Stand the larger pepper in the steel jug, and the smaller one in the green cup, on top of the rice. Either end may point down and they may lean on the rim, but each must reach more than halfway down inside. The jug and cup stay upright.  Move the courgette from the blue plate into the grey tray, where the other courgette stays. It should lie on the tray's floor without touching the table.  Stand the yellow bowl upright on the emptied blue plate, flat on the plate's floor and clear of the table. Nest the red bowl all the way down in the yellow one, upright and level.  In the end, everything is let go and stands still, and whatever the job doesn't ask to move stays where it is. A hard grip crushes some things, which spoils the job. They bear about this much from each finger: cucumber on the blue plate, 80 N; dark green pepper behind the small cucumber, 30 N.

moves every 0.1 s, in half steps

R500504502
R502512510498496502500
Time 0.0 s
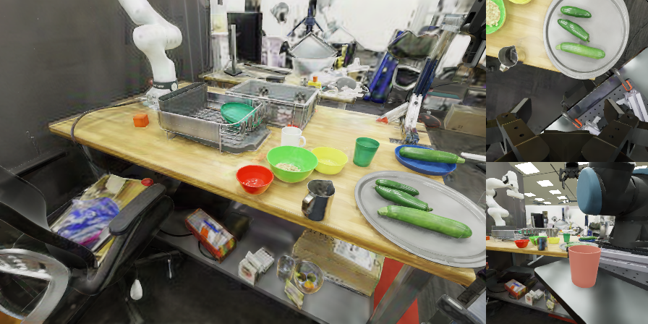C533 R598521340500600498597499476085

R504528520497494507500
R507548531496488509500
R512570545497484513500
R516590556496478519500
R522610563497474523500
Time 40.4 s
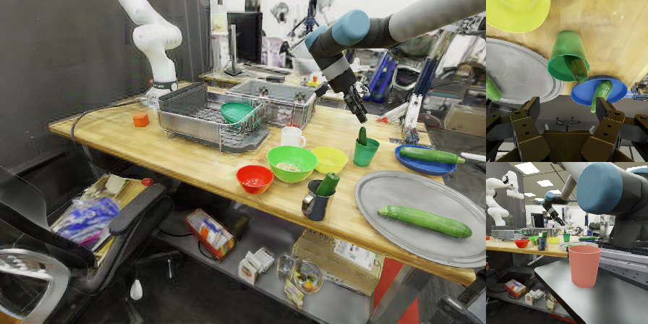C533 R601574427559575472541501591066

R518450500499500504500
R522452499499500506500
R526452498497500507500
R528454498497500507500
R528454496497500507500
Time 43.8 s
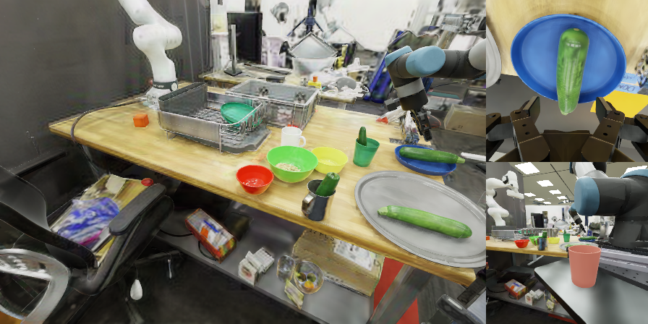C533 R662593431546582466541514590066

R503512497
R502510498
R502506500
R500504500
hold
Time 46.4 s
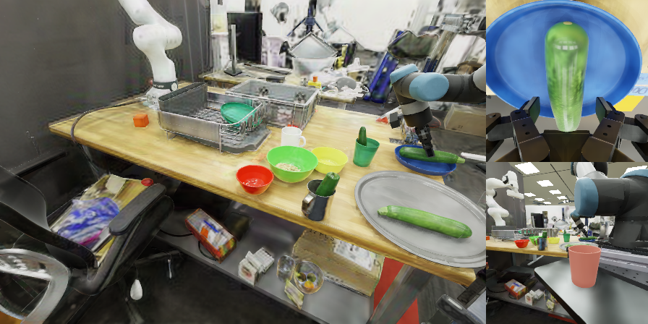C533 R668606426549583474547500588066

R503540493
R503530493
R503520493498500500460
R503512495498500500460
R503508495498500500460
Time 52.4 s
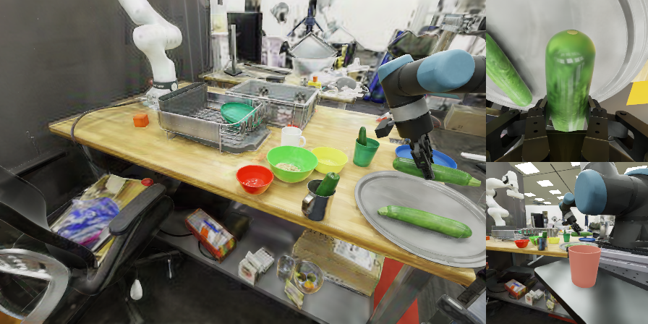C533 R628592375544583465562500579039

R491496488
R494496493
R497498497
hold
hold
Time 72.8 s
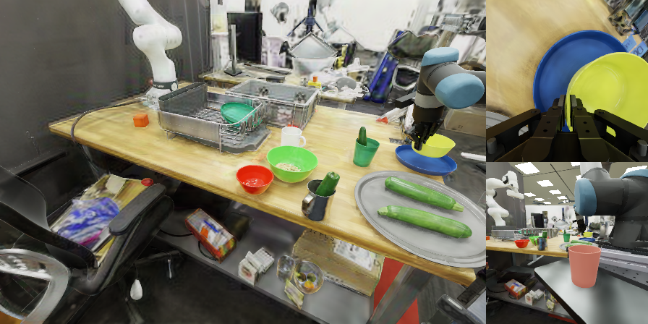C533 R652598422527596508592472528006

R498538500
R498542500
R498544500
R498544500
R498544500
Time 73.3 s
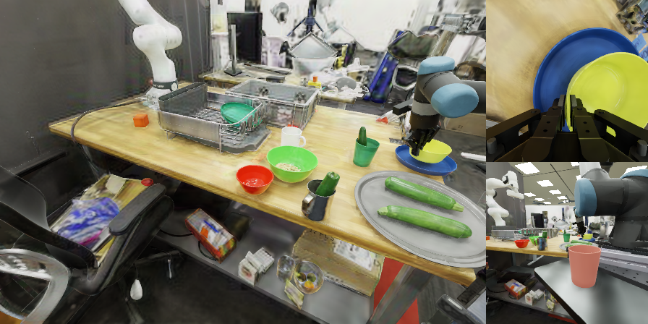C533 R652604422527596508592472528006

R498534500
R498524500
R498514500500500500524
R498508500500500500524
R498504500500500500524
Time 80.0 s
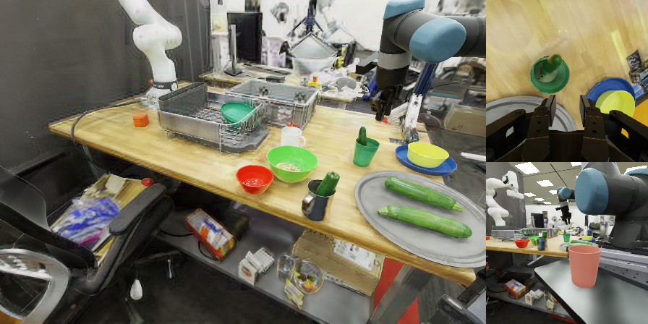C533 R607571420525595519577469555030

R233558449501450496500
R296546454501462496500
R235560420501450496500
R295548434502460498500
R242560394503448497500
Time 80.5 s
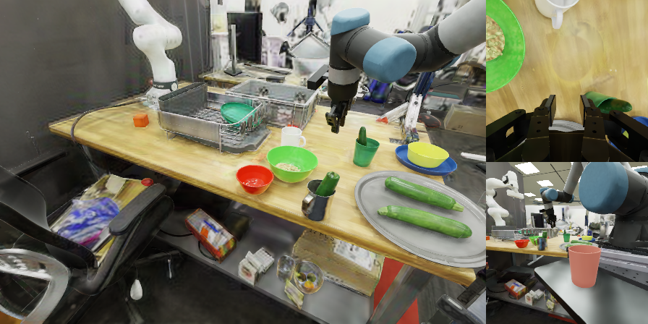C533 R572577412522594525562467571030

R303548414502460498500
R257558373503450497500
R316548397502462498500
R283556359503454497500
R339544390502466498500
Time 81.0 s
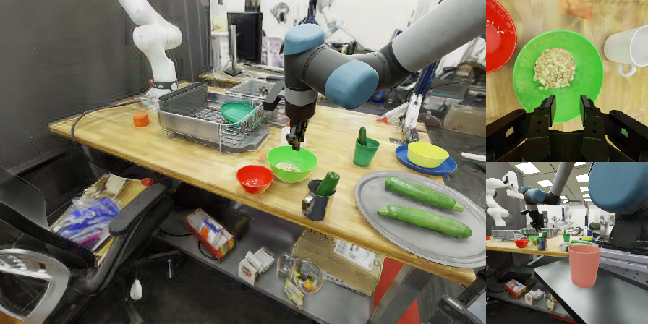C533 R539584396516594531543465583030

R318552357503460497500
R317554343503458497500
R326552337503458497500
R359546361502464498500
R405534400502476498500
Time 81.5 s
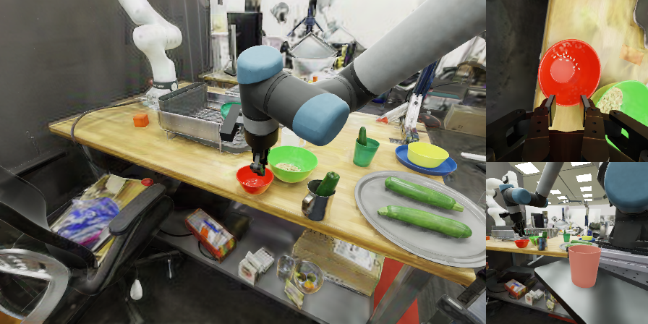C533 R513590375510593536525463589030

R446524438500486498500
R472516467500492498500
R488512484
R496510493
R500508498
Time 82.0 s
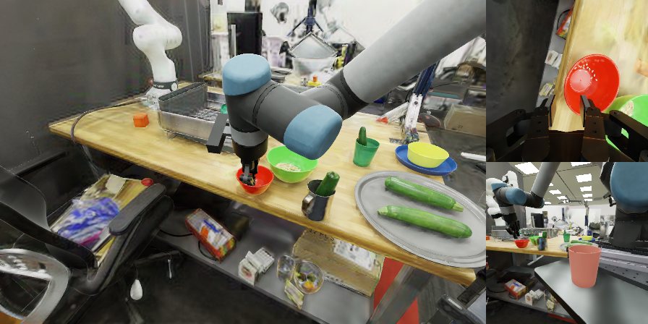C533 R508592369508593536521463590030

R502508500
R502506500
hold
hold
hold
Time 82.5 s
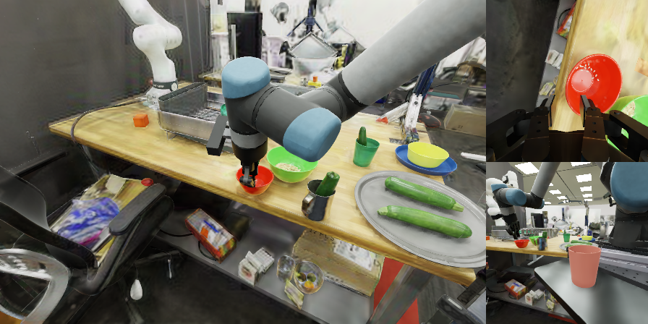C533 R508593369509593536520463591030

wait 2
R499508504
R498516509
R496526511
R495532513
R497534515
R498536517
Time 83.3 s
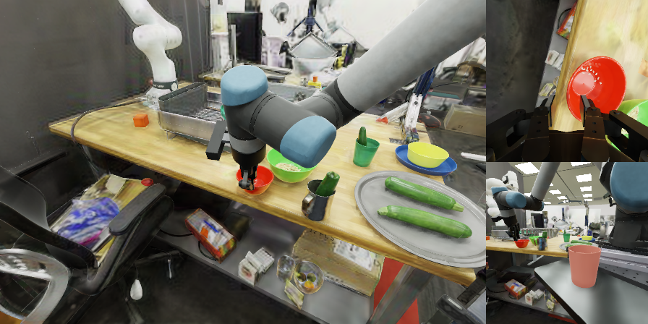C533 R507597370509593536520463591030

R500538518
R502538518
R504538520
R504538520
R503530516
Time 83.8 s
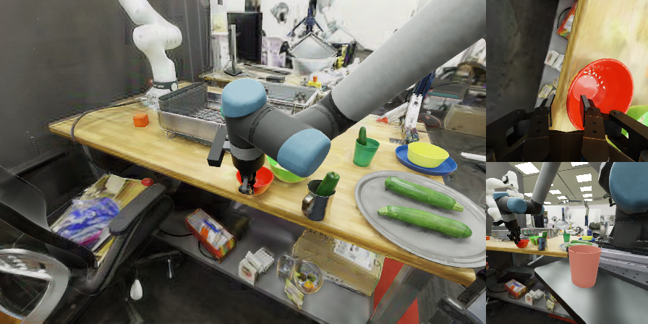C533 R508603372509593536520463591030

R503520512
R502512508500502500470
R501506506500502500470
R501502504500500500470
R501500504
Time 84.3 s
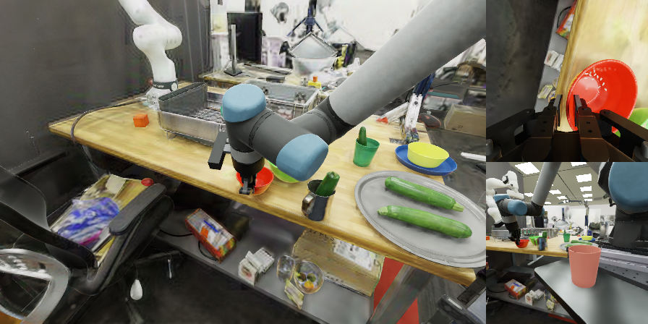C533 R508605373509593536520463591010

R501500504500500500485
R500500502500500500494
R500500500500500500494
R500500498500500500494
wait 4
R500490498
R497480497
R495470497
R493460497
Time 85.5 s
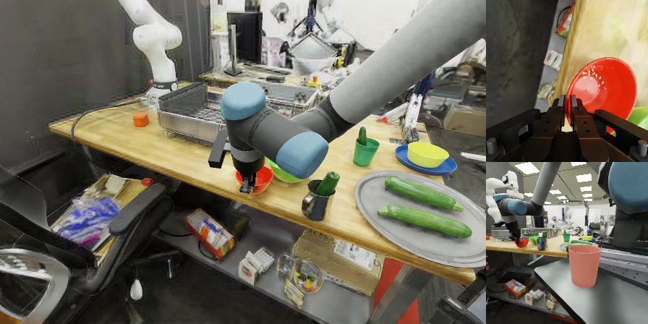C533 R508604373509593536520463591006

R491454498
R489450498
R488446501
R488446501502502502494
R488444501
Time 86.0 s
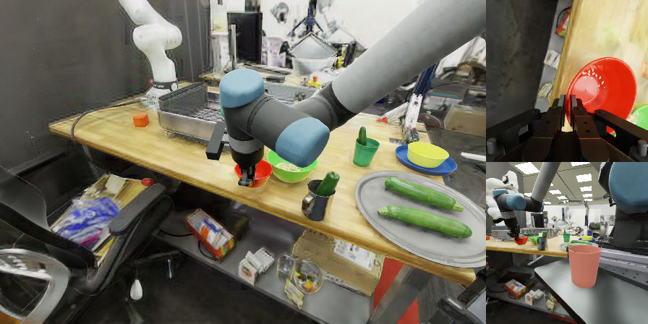C533 R507598373509593536521463591006

R488444501
R490444500500504502494
R490444500
R490446500
R490446500500504502494
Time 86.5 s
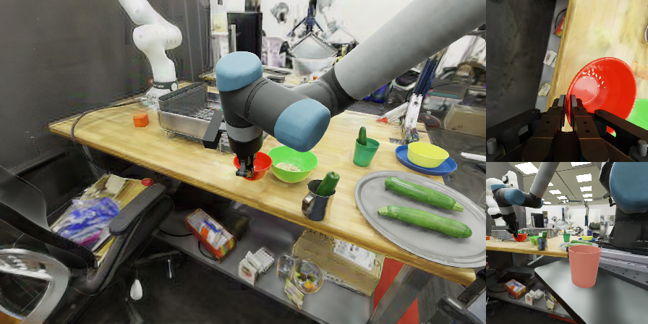C533 R506591373510593535522463590006

R490456500
R492466502
R494474501
R494482501
R494484501
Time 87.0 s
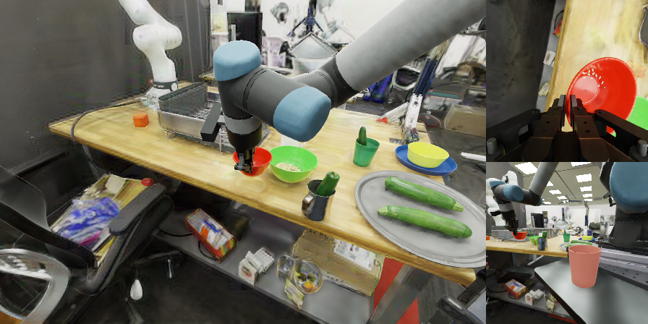C533 R506588373510593535524463590006

R494486501
R496488501
R496492501
R498494500
hold
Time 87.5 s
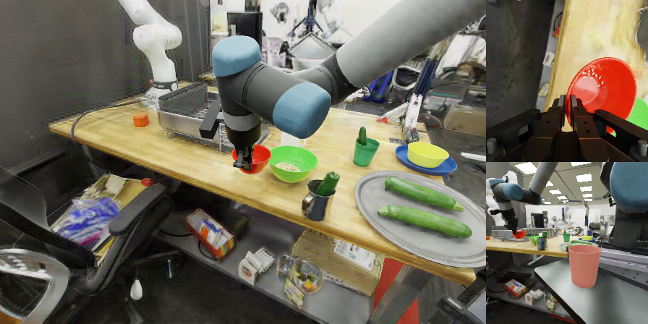C533 R505586373509593536524463590006

hold
hold
hold
R502504500
R502504500
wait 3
R521496514500504500494
R577474555500518500494
R660442605498536500494
R757406649496558501494
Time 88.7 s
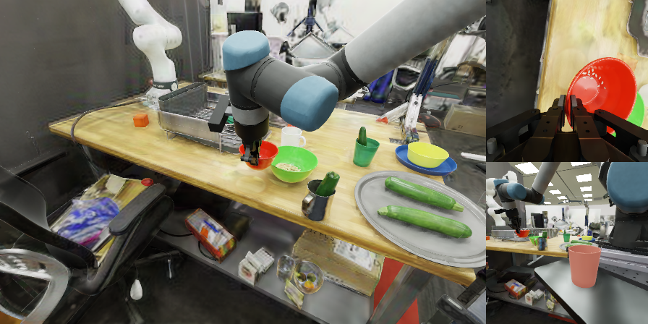C533 R513583379512593535529463588006

R728416629496550501494
R678434592498538502494
R727422594498548502494
R794406592497562503494
R758418575497556503494
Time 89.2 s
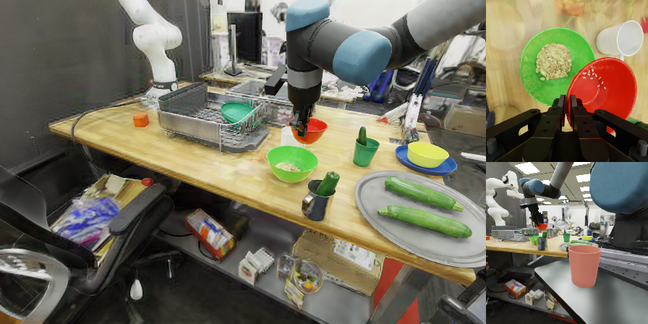C533 R548571396519594530552465578006

R700438553498542502494
R729432538498550502494
R759428524499556504494
R720440516498548502494
R722440503499548504494
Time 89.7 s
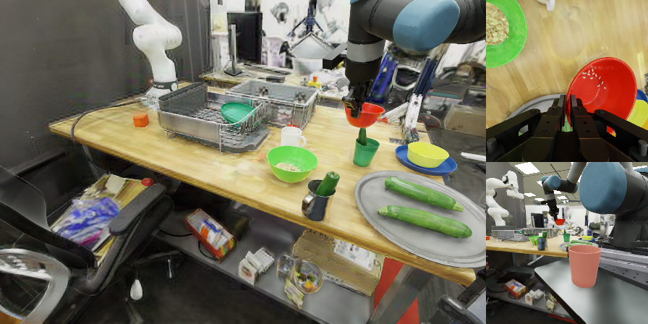C533 R583561402525594523571466562006

R677454494498538502494
R625466491498528502494
R580478493498518502494
R544488495500510500494
R522494495
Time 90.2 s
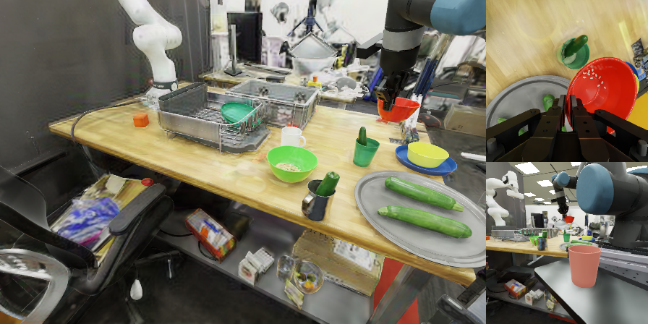C533 R601556402527594519579467552006

R512496497
R506498499
R504498499
hold
hold
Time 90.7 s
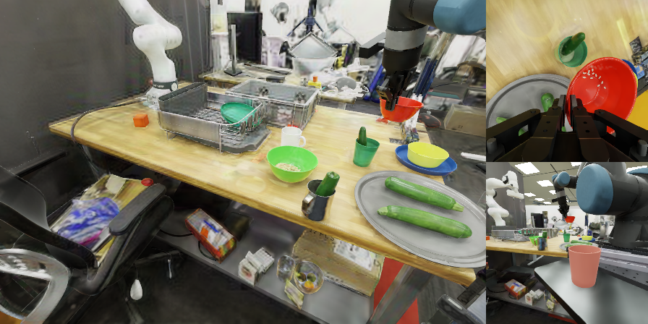C533 R602556402527594519579467551006

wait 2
R525516519498508502494
R594554568498526502494
R691608616497550503494
R679602609497548503494
R748642624497562503494
R694612591498548502494
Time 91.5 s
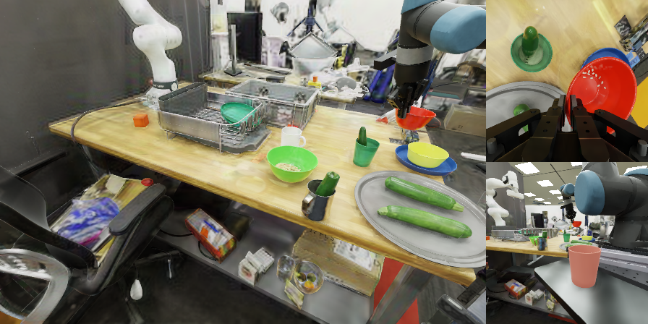C533 R625568415530595511589468534006

R729634585499554504494
R672602559498540502494
R659594545498536502494
R608566528498524502494
R569544518500516502494
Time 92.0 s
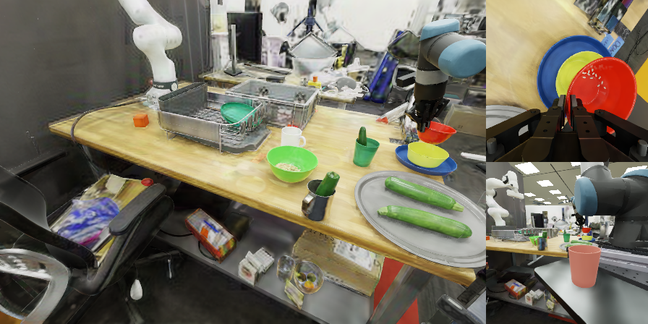C533 R651583423530595504594470515006

R537528510500508502494
R518516508
R508510507
R503506505
R501506504
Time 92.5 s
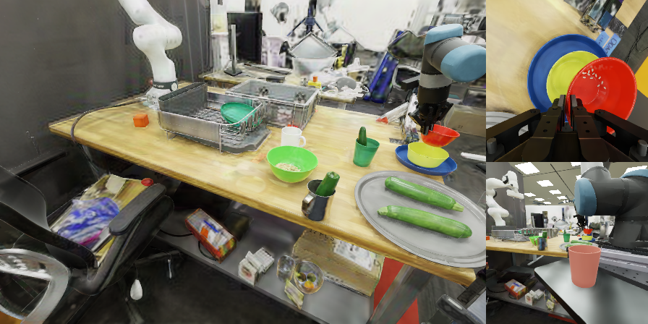C533 R654585424530595504595470512006

R500504502
hold
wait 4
R498508498
R498518498
R498528498
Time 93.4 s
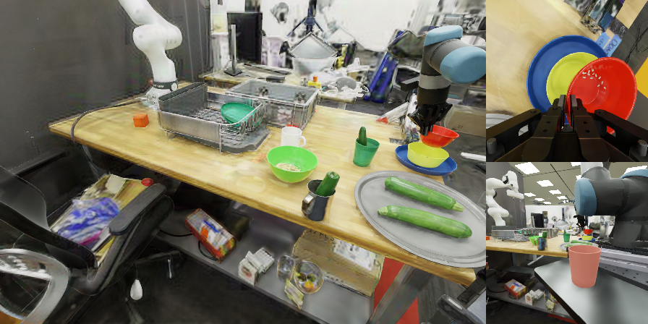C533 R654586425529595504595470512006

R498536498
R497540497
R497544497
R497544497
R497546497
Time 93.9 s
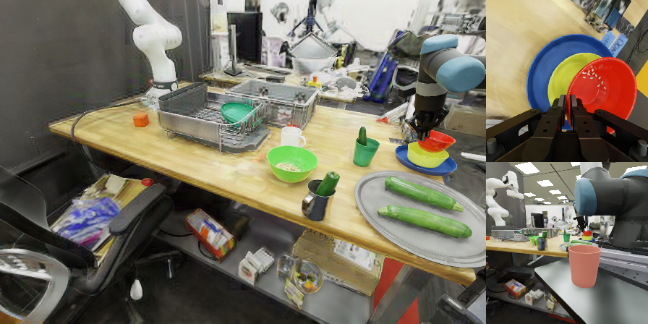C533 R654591425529595504595470512006

R497546497
R497546497
R497546497
R497544497
R497534497
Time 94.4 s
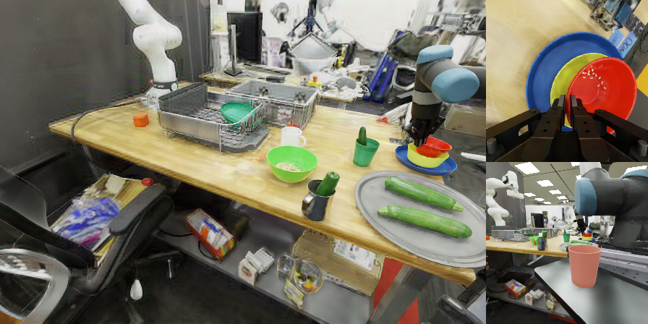C533 R654598425529595504595470512006

R497524497
R497516497498500498514
R497510497498500498508
R497506497500500498508
R498502498500500500508
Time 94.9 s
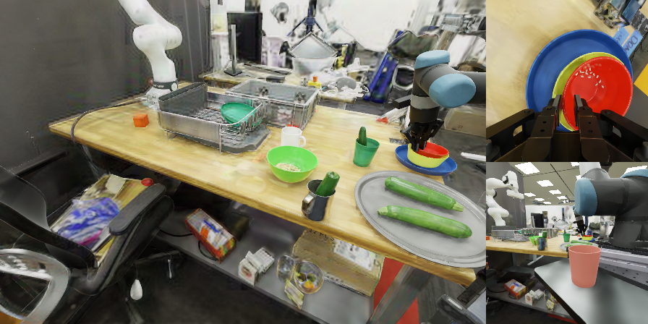C533 R654600424530595503595470512015

hold
hold
hold
hold
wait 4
R498486500
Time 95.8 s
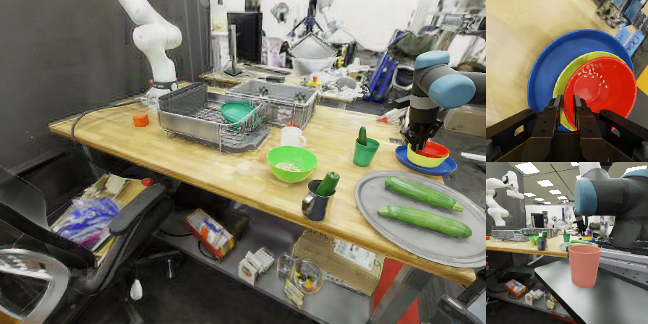C533 R654601424530595503595470512014

R496476499
R492466500
R489460498
R490456500
R490454500
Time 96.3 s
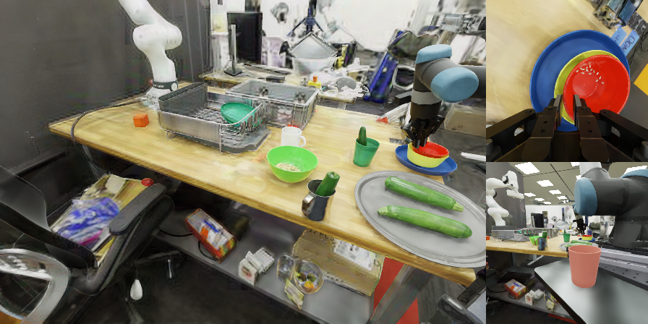C533 R653596424529596503595470512014

R492452502
R495450503
R497450503502500500540
R499448504502500500540
R499448504502500500540
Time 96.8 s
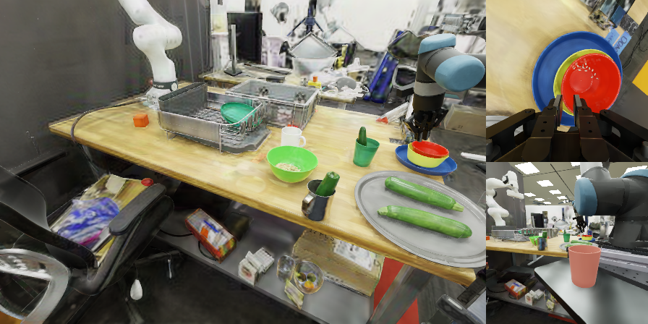C533 R652590423529596503595470512022

R499448504502500500540
R499448504500500500540
R499448504500500500540
R499460506500500500531
R499470506502500500530
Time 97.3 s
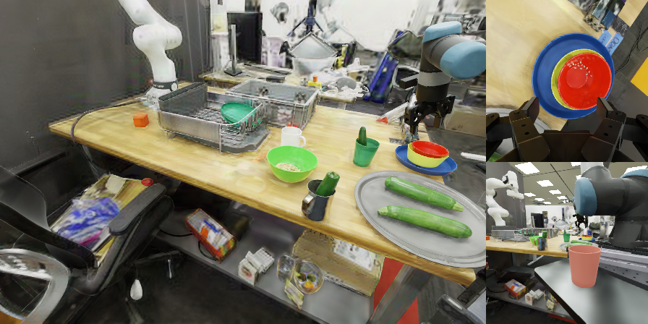C533 R652583423529596503595471512075

R499480506502500500517
R499488504
R499492504
R499492504
R499494504
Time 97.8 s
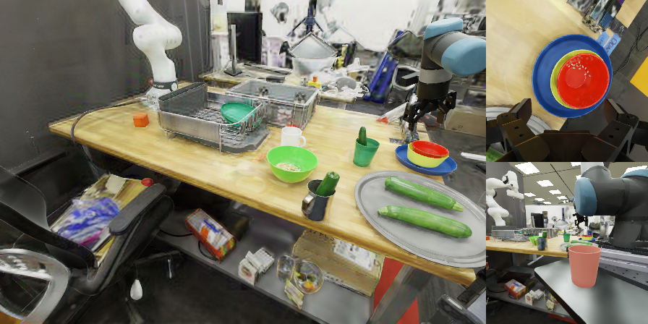C533 R652582424529596503595471512085

R499496504
hold
hold
hold
hold
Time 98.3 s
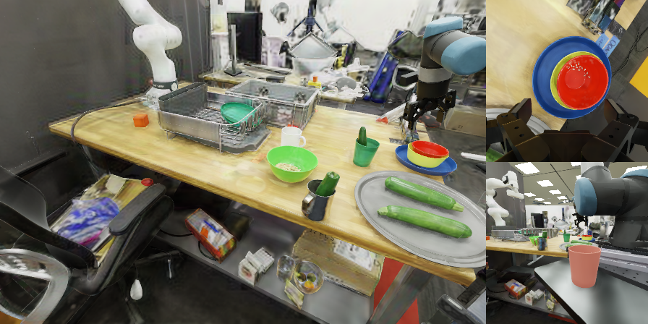C533 R652581424529596504595470512085

hold
hold
hold
hold
hold
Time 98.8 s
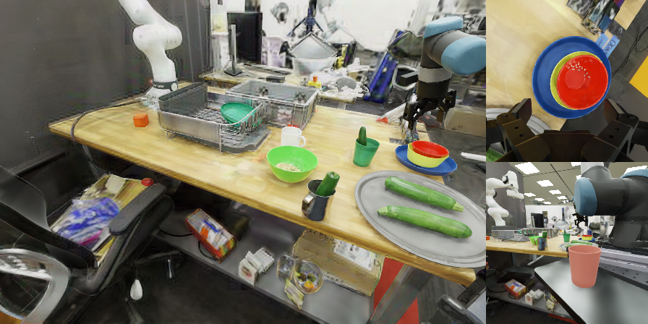C533 R652581424529595504595470512085

hold
hold
hold
hold
hold
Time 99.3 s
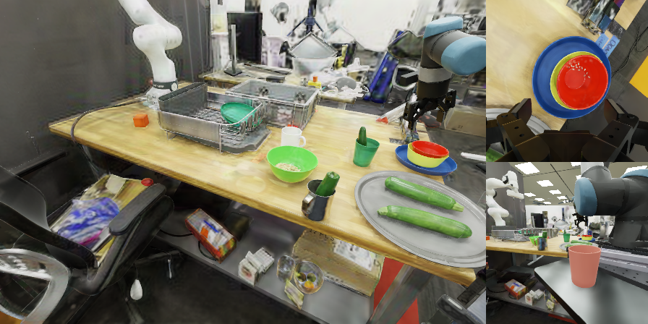C533 R652581424529595504595470512085

done
